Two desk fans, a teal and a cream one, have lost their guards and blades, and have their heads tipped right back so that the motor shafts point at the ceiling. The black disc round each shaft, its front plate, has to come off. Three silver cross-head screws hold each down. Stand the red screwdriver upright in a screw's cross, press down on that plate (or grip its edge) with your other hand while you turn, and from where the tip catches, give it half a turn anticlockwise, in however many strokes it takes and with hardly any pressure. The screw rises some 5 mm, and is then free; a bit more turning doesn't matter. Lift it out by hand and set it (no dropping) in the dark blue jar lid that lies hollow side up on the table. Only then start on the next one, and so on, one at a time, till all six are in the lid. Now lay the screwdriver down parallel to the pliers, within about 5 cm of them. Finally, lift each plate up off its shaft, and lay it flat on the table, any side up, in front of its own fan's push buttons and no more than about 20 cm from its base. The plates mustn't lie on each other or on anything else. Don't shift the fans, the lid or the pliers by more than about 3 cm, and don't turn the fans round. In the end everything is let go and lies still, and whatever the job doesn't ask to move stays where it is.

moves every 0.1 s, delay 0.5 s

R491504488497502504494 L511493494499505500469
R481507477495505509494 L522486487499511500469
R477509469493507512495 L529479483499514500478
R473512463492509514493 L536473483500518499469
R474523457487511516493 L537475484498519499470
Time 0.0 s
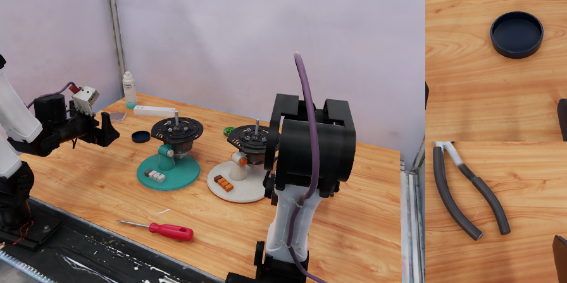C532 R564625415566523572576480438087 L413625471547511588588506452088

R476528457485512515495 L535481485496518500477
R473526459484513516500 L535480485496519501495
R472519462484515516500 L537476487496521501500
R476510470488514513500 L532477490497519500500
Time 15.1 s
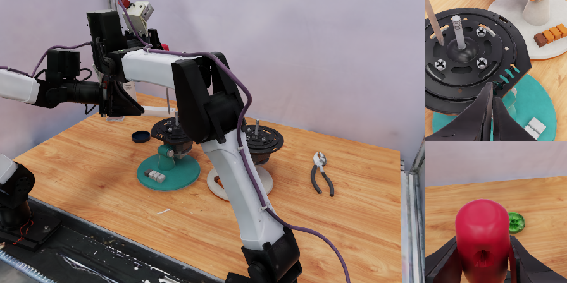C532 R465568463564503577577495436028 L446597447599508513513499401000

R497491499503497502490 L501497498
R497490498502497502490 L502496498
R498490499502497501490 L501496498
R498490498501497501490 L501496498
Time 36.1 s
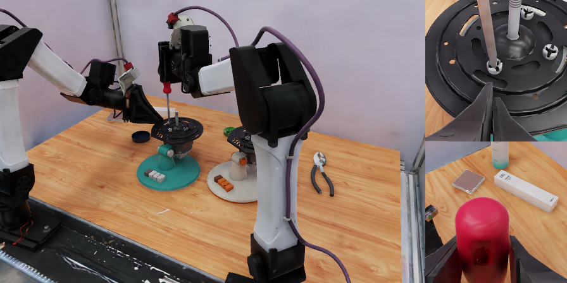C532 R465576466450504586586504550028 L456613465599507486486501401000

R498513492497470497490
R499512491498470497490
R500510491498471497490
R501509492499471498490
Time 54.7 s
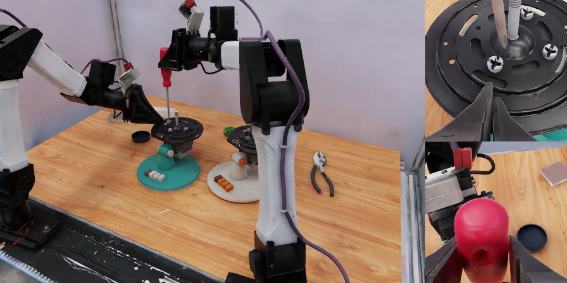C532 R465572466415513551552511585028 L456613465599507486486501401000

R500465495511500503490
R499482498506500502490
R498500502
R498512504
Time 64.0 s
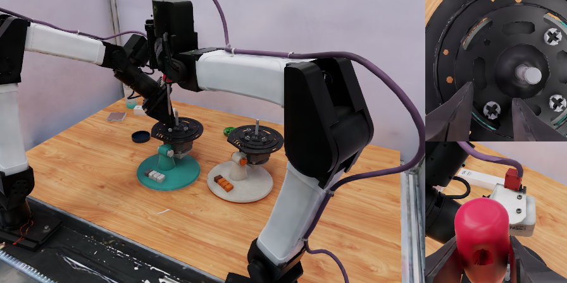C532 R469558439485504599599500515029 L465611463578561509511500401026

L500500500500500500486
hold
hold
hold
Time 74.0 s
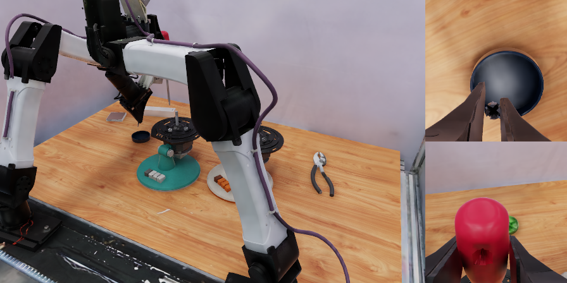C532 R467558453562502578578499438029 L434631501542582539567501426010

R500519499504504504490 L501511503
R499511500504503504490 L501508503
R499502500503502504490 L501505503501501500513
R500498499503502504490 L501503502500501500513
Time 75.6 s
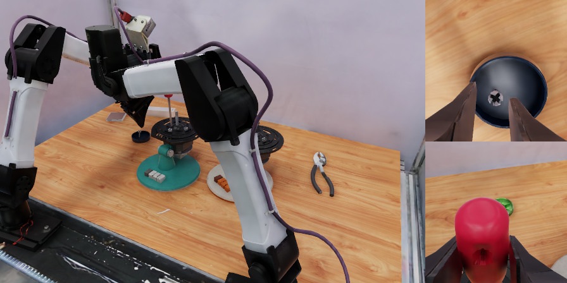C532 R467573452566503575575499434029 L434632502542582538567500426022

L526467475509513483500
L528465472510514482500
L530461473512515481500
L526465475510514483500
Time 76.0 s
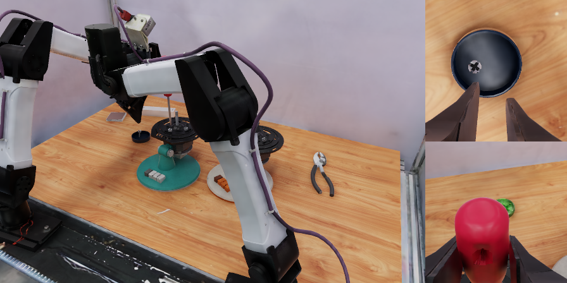C532 R467573452566503575575500434029 L434625494548579537564497423017

L528461473511515481494
L528460472512516479494
L523468476510513482500
L523465476511514481494
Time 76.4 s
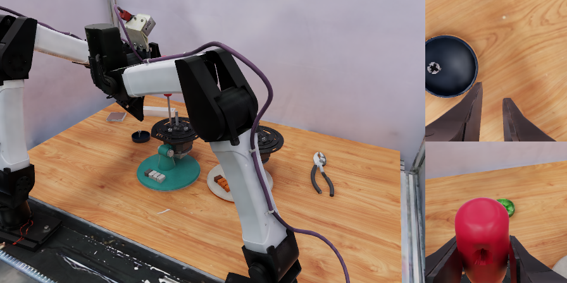C532 R467573452566503575575500434029 L439621485562570535556492417014

L524462477512515479495
L521463474511517477500
L520461473512519475500
L518460478512520474500
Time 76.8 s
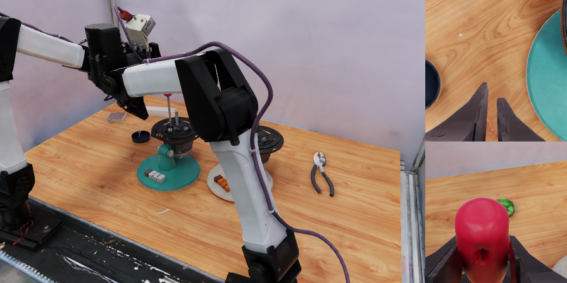C532 R467573452566503575575500434029 L444615476575559532545490411006

L514462481513520474500
L509464485513519474500
L505464487513519474500
L507468487512517476500
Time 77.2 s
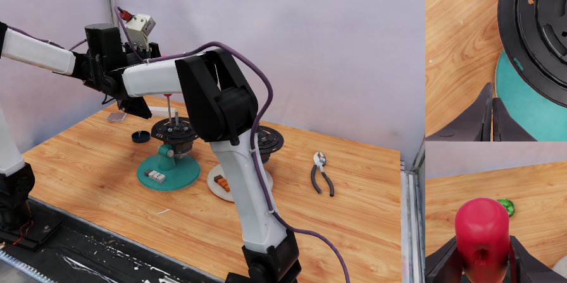C532 R467573452566503575575500434029 L448610469586543526533491406000

L509473486512516479500
L512493487508511487500
L512509490504506495500
L512517493501502500500
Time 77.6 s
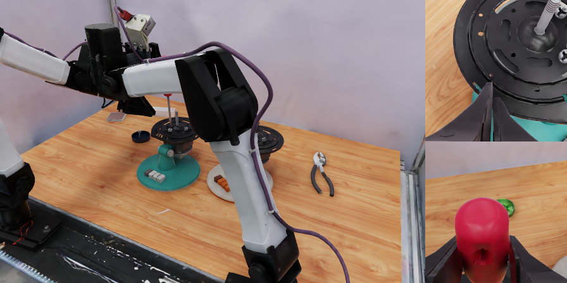C532 R467573452566503575575500434029 L450606465596522515517492402000

L510515494500500501500
L507514498
L503514501
L502514503
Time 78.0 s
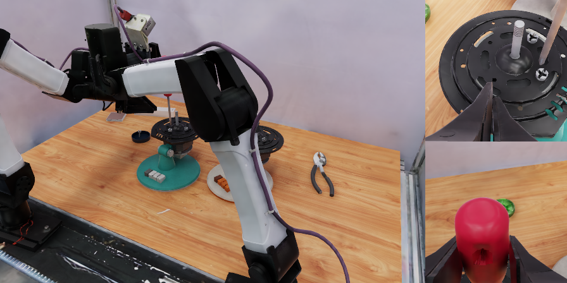C532 R467573452566503575575500434029 L452604463600507507507498400000

L502511502
L502508501
L502507501
L502508500
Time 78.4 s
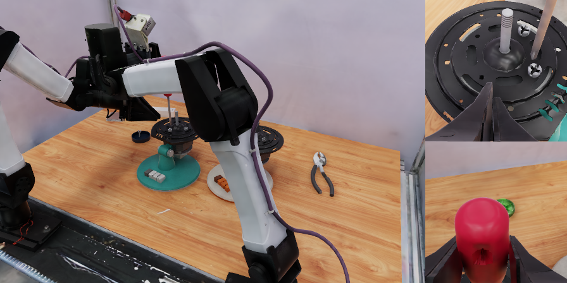C532 R467573452566503575575500434029 L454609461599508506506498400000

L502509500
L501508500
L501508499
L501508499
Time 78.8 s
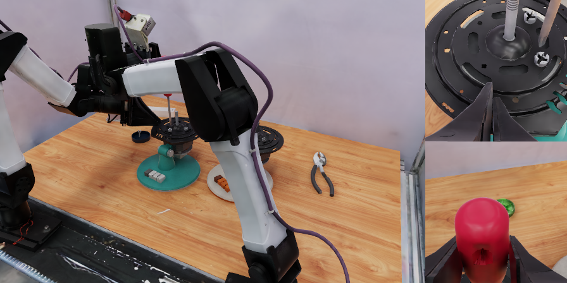C532 R467573452566503575575500434029 L454612461599509506507498400000

L500508498
L500508498497500502500
L500508498497500502500
L500508498497500502500
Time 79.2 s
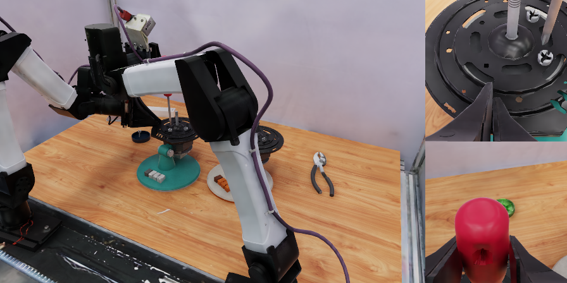C532 R467573452566503575575500434029 L455613462600507507506501400000

L500508498497500502500
L500508498497500502500
R498501499 L500505499498500501500
R497502499499499499490 L500502500500500500500
R496502498 L500501500
R497502498
R497502498
R497502499
R498502499
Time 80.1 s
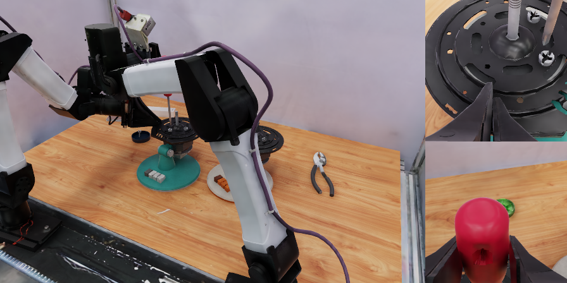C532 R467573452566503575575500434029 L455613462600506506506501400000

R498502499
R498502499
R498501500
hold
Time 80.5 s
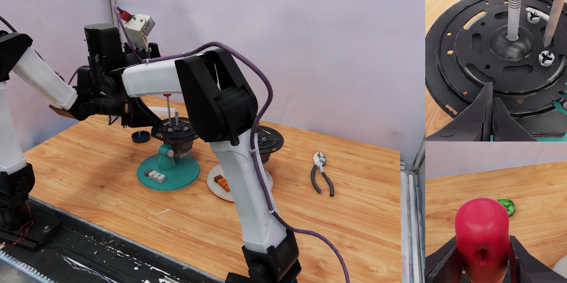C532 R467573452566503575575500434029 L455613462600506506506501400000

hold
hold
hold
hold
hold
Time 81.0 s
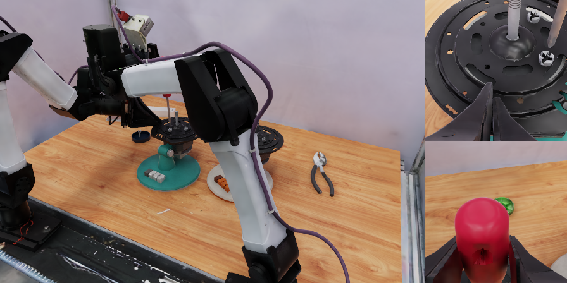C532 R466573452565503576576498435029 L455613462600506506506501400000

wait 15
R500501500
hold
R499502500
R499503500500500499490
R499504500
R499505501
R499506500
R500508500498500498490
R500509499497500497490
R500509499497500497490
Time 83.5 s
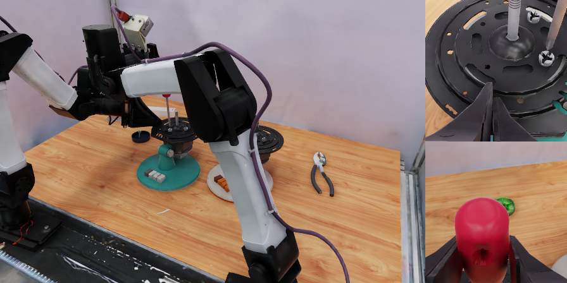C532 R466573452565503576576500435029 L455613462600506506506501400000

R500509500497500497490
R499508500498500497490
R499509500498500497490
R499509501498500497490
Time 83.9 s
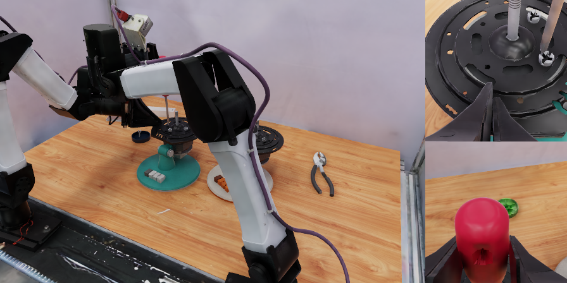C532 R466573452565503576576500435029 L455613462600506506506501400000

R499508500498500498490
R500508499
R500506499
R501506499
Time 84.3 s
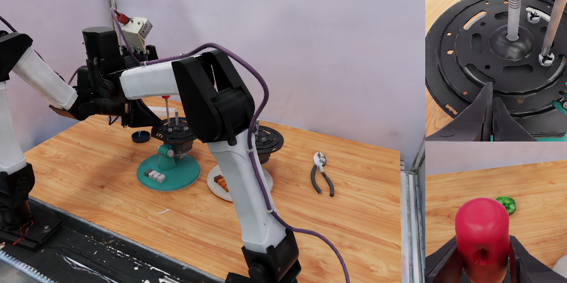C532 R465574453565503576576498435029 L455613462600506506506501400000

R501506499
R501506499
R501506499
R501506499
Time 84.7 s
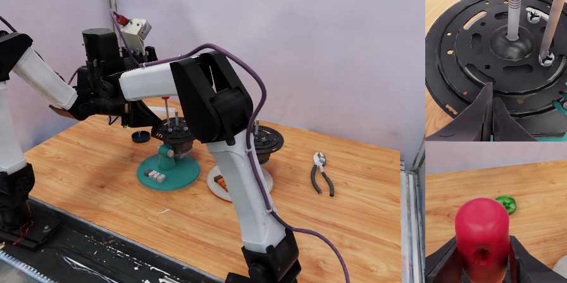C532 R465575453565503576576498435029 L455613462600506506506501400000

R503496496500500500490
R506486494502500502490
R510474491504500504490
R514462488506500507490
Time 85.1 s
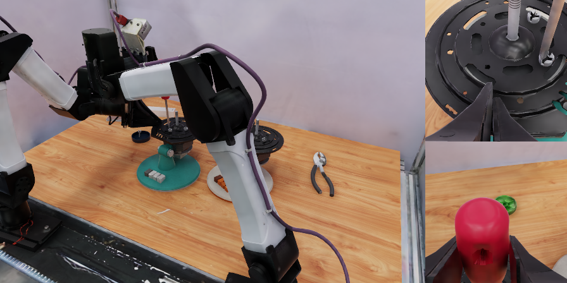C532 R465575453566503575576498435029 L455613462600506506506501400000

R510457491504498504490
R505454495501495501490
R502464498500495500490
R501474498500496500490
R503488497
R504494496
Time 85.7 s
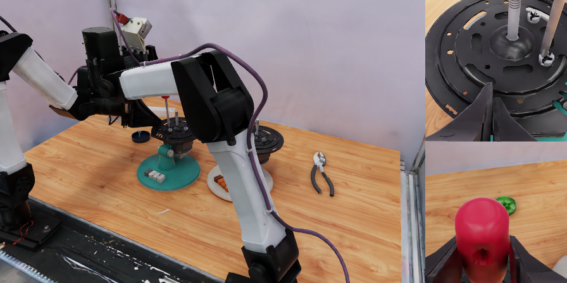C532 R466572452566503575576499434029 L455613462600506506506501400000

R504496496502499502490
R504500496502499502490
R504496496503499503490
R504495497504499504490
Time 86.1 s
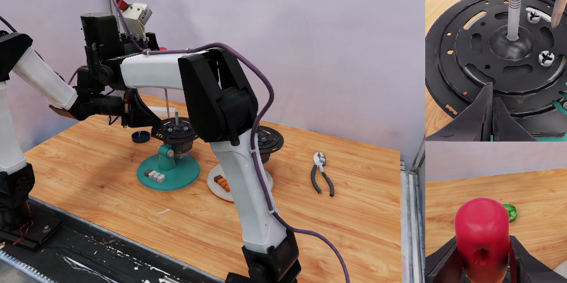C532 R466567452564503577577497437029 L455613462600506506506501400000

R504493497504499505490
R504493497504499504490
R504493497504500504490
R505494496504500503490
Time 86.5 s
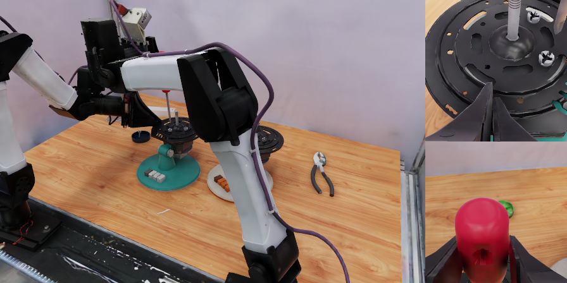C532 R466571452563503577577494437029 L455613462600506506506501400000

R504493496504500503490
R504493496503500503490
R504490496503500503490
R504489496503500503490
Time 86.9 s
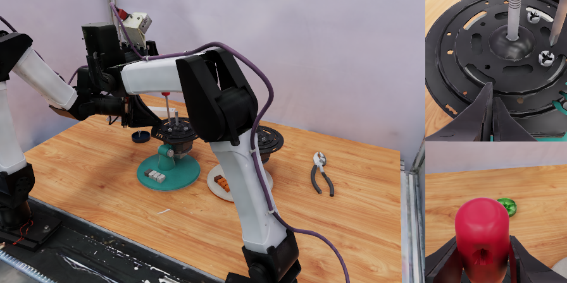C532 R465573452563503578578496438029 L455613462600506506506501400000

R504489496503500503490
R504489496502500503490
R504489496502500503490
R504489496502500502490
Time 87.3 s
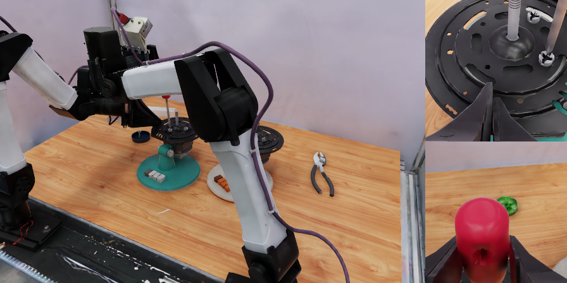C532 R465574452563503578578497437029 L455613462600506506506501400000

R505488497
R504489497
R502493498
hold
R499503501
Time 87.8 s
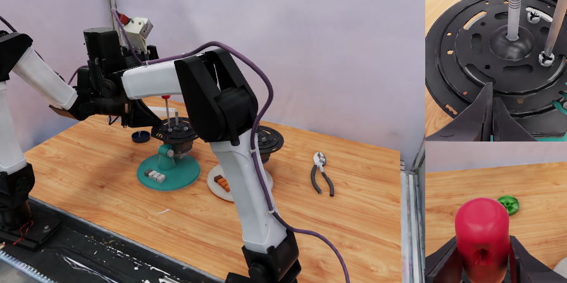C532 R465574452563503578578497437029 L455613462600506506506501400000

R499504501
R499504501
R499504501
R499504501
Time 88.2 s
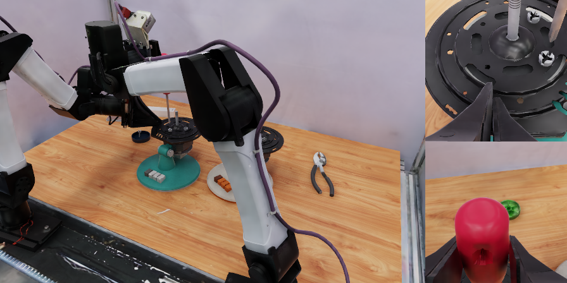C532 R467570451563503578578501437029 L455613462600506506506501400000

R499504501
R499504501
R499503501
R499503501
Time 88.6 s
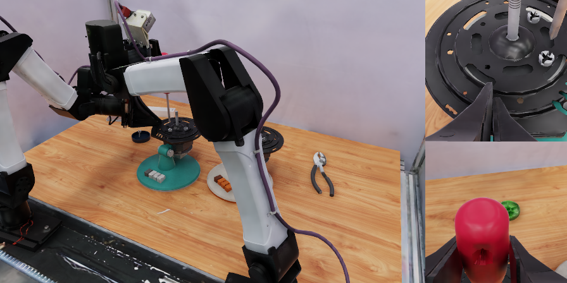C532 R467570451563503578578500437029 L455613462600506506506501400000

R499503501
R499503501
R499503501
R499503501
R499503501
R499503501
R498505501
R498506502
R497507502
R498506501499500499490
R498505501
R499504501
R499504501
R498505501
R498505501
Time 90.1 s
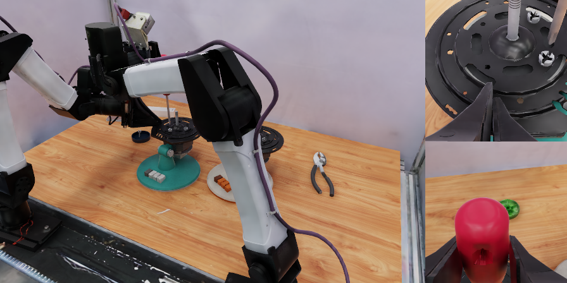C532 R466572452563503578578499437029 L455613462600506506506501400000

R499505501499500499490
R499504501
R499504501
R498505501
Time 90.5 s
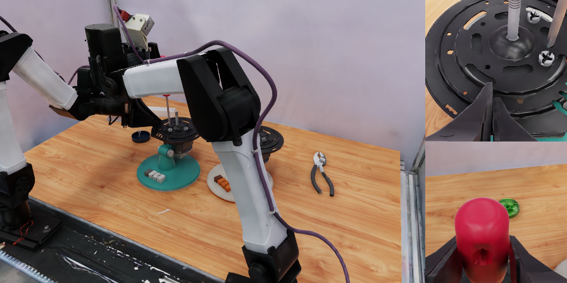C532 R466572452563503578578499437029 L455613462600506506506501400000

R498505501
R498505501499500499490
R499505501
R499504501
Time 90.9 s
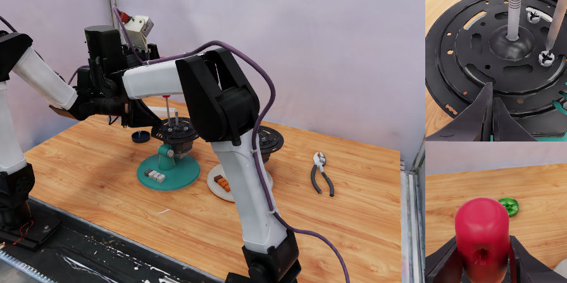C532 R466573452563503578578498437029 L455613462600506506506501400000

R499504501
R498506501499500499490
R498508502
R498508501
R499506501
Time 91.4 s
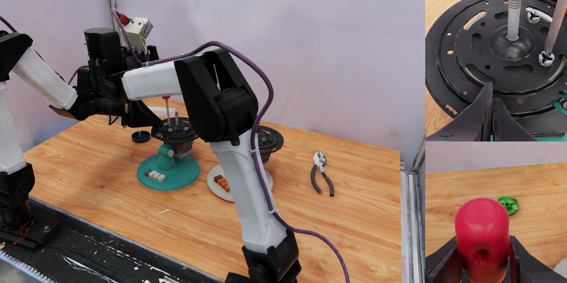C532 R465574452563503578578497437029 L455613462600506506506501400000

R499504501
R499504501
R499504501
R499504501
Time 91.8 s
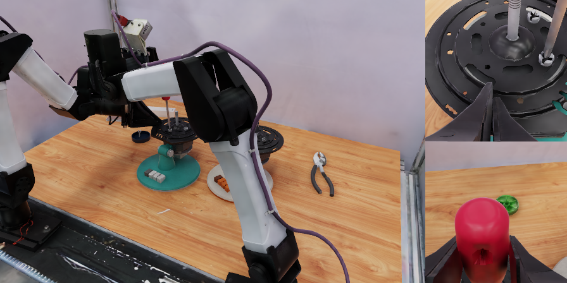C532 R465576453563503578578496438029 L455613462600506506506501400000

R499504501
R499504501
R499504501
R499504501
R499504501
R499504501
R499504501
R499504501
R498503500499499499490
R496502500500498500490
R496502500
R496502500
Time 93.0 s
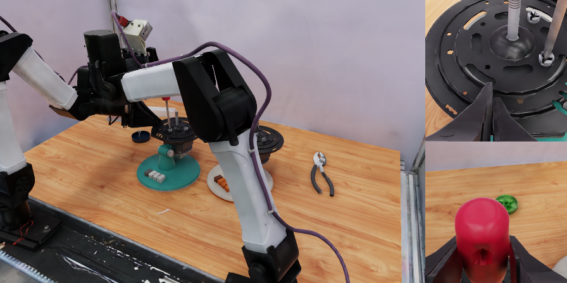C532 R465576453563503577578496437029 L455613462600506506506501400000

R500502500499499499490
R503502500499501498490
R503502500
R503502500
R501503500499500499490
R499504501499499499490
R498506501498497498490
R498507501497495498490
R498510501497489498490
R498512502496483497490
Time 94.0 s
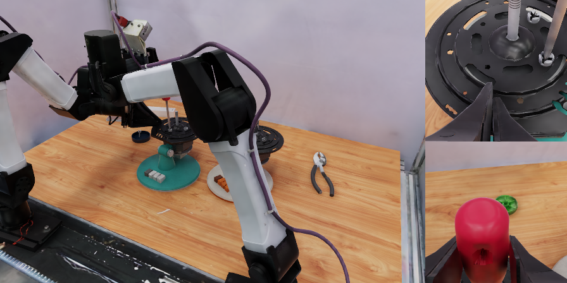C532 R465576452563502577577496437029 L455613462600506506506501400000

R498513502495477498490
R496509503495473498490
R494510503495470498490
R493511503495469497490
R493511503494468497490
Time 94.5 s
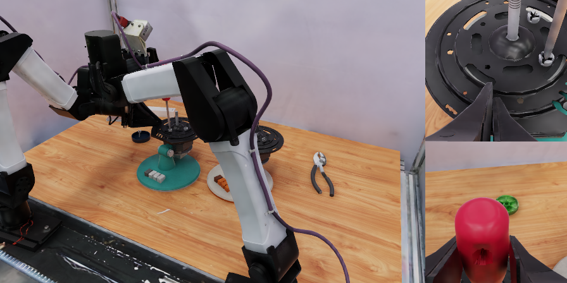C532 R466576452560503580580497440028 L455613462600506506506501400000

R493512502494468497490
R493514502493468497490
R493514501493468497490
R493515500493468497490
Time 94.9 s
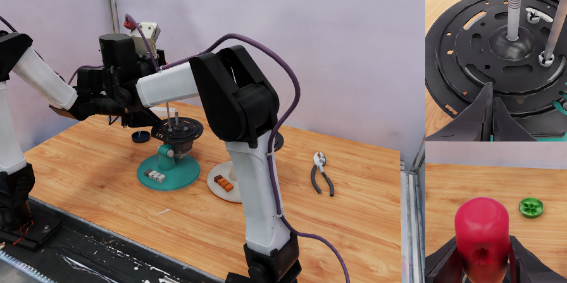C532 R466576452540503592592498461028 L455613462600506506506501400000

R492516498493468497490
R492516496493468497490
R492517495493468497490
R492517493493468497490
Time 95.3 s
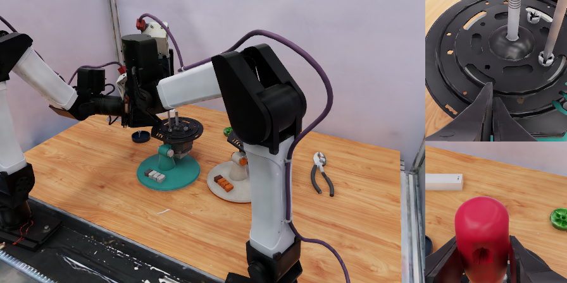C532 R466576453514504599599499486028 L455613462600506506506501400000

R493517491493468497490
R493517490494468497490
R493516489494468497490
R494516488494468497490
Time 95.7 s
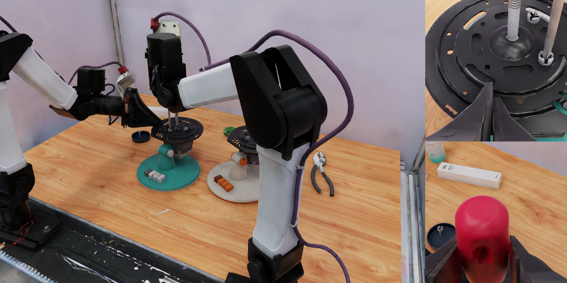C532 R467576454487505599599500513029 L455613462600506506506501400000

R495515487494468497490
R495514488494468497490
R494514489495468497490
R494513490495469497490
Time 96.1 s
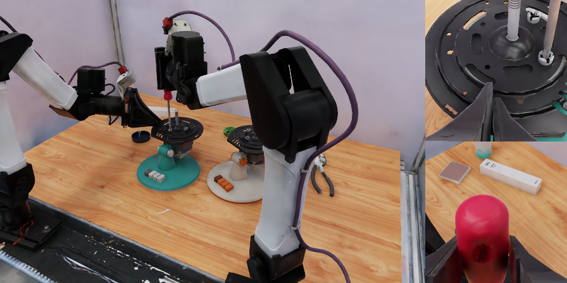C532 R466576456461504592592502539028 L455613462600506506506501400000

R495512489495469497490
R496511490496469497490
R497510490496469497490
R498509490497470498490
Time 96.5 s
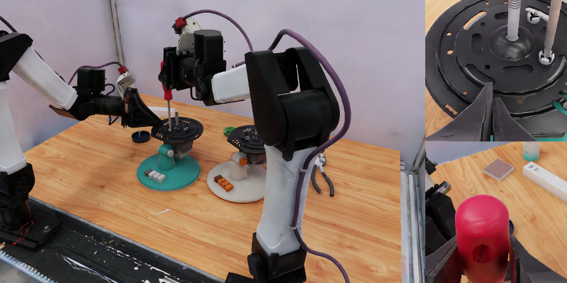C532 R466576455437503577577504563028 L455613462600506506506501400000

R499508490497470498490
R500504490499471498490
R501500491501471498490
R502499491502475498490
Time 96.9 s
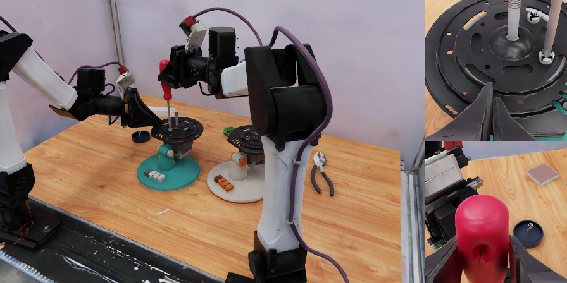C532 R466576455418503557557504582028 L455613462600506506506501400000

R502497491503479499490
R503494493504491499490
R504490495505500499490
R504484497506508500490
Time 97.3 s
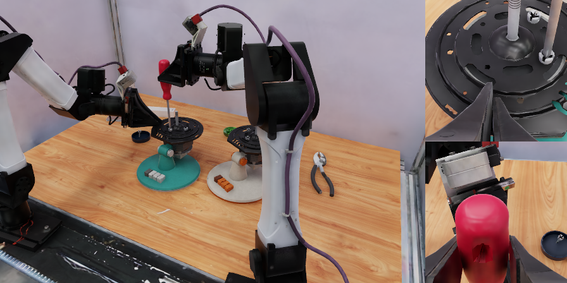C532 R465576455405502532532505595028 L455613462600506506506501400000

R505478497508512500490
R505474497508512500490
R505471499508510500490
R504468499507508500490
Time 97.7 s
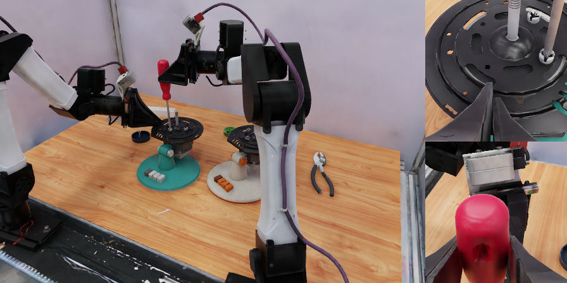C532 R465576454402502518518504598028 L455613462600506506506501400000

R504466498506508500490
R504463498504508500490
R505459497503507499490
R505455496504506500490
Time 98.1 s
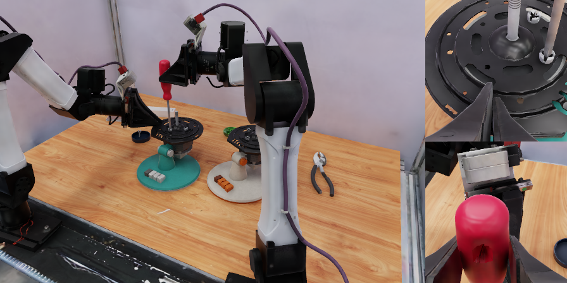C532 R465576454403502525525504597028 L455613462600506506506501400000

R504451494505504500490
R503451492507502500490
R503451490508501501490
R503453489510500501490
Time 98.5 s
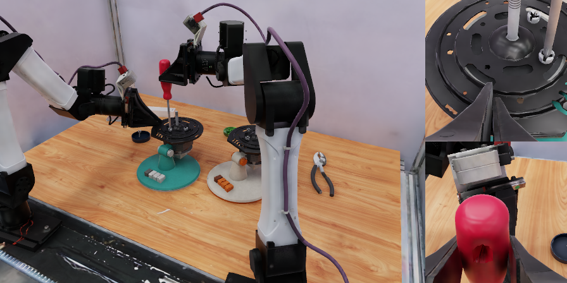C532 R466576455405504530530507595028 L455613462600506506506501400000

R502456490511500501490
R502455490512500501490
R502455490512500501490
R502457490512500502490
